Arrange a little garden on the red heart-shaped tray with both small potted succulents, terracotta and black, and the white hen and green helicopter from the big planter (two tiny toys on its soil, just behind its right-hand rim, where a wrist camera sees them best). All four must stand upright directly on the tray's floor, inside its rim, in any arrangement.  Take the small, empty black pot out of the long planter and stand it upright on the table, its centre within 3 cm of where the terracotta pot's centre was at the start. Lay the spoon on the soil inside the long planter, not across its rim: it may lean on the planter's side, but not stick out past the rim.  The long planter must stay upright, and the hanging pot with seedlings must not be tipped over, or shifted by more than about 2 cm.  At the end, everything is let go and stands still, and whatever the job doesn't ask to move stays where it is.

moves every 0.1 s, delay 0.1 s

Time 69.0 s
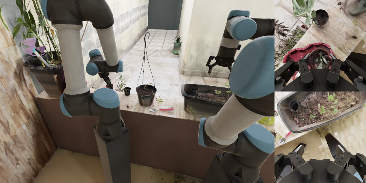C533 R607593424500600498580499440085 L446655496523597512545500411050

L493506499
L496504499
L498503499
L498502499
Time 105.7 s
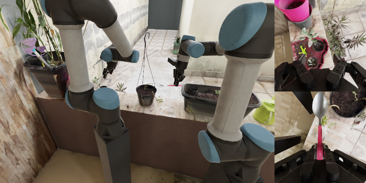C533 R564627464487599491480507598014 L441634508462591518543500590075

hold
hold
hold
hold
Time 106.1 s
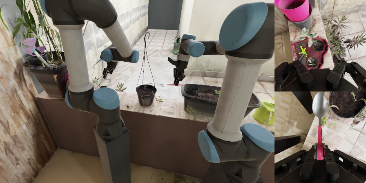C533 R564627465487599491480506598014 L441634508462591518543500590075

hold
R508501503
R530502511500503499490
R563502522500506499490
R604503531500511499490
R643504535499515498490
R622504527499512499490
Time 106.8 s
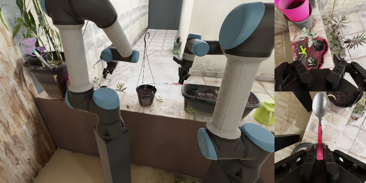C533 R581627471487599493486506599014 L441634508462591518543500590075

R646505520499514498490
R609504511499511499490
R633505502499513499490
R601504499499510499490
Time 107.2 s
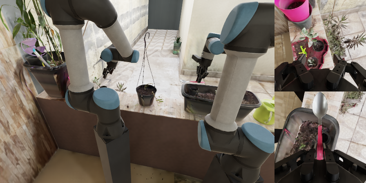C533 R612627476488599494497506600014 L441634508462591518543500590075

R626505489498512499490
R640505478498514499490
R615505479498511499490
R618505470498512500490
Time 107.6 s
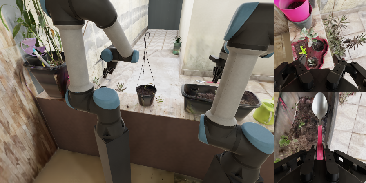C533 R642628473488599494508506600014 L441634508462591518543500590075

R606504467498511500490
R588504470498509500490
R562503477498506500490
R538503485499504500490
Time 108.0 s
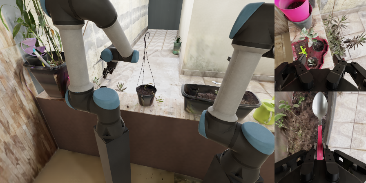C533 R666628466488599495516507598014 L441634508462591518543500590075

R520503491
R510503495
R505503498
R502503499
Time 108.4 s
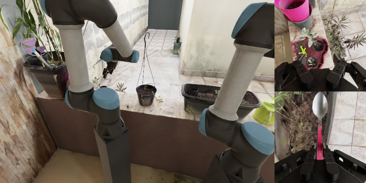C533 R670628464488599495518507598014 L441634508462591518543500590075

R501503499
R500502499
hold
hold
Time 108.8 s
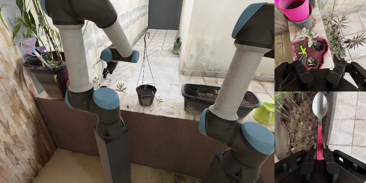C533 R671629464488599494518508598014 L441634508462591518543500590075

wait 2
R500503495501504499490
R501506490503508499490
R501506490503509498490
R501508487503510498490
R500509486503509498490
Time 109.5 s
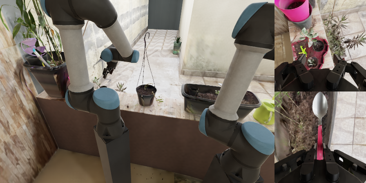C533 R671631462488599496523507597014 L441634508462591518543500590075

R499510484503509498490
R499509486502507499490
R498510486502507499490
R498511486502506499490
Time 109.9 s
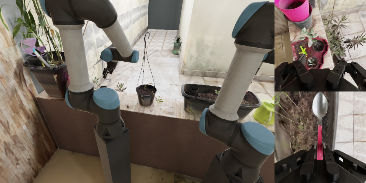C533 R671634458489599498530505595014 L441634508462591518543500590075

R498512485502506499490
R498511487502506499490
R499512487502506499490
R499512487502506499490
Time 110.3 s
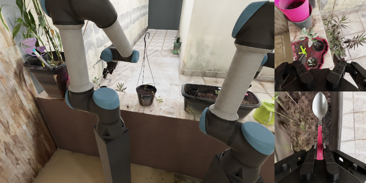C533 R670638455490599499534504594014 L441634508462591518543500590075

R499513488502506499490
R499512488502505499490
R499512490502505498490
R499512492502505498490
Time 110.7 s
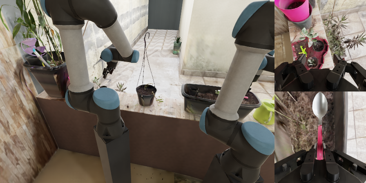C533 R670642451490600501538503592014 L441634508462591518543500590075

R499511494502505498490
R499510495502504499490
R500509496502504499490
R500508496502503499490
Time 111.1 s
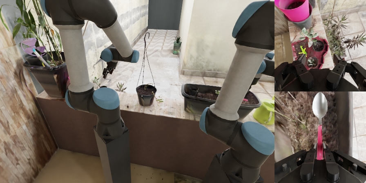C533 R670645450491600502542502591014 L441634508462591518543500590075

R500507497501503499490
R500506498
R500506500
R500506500
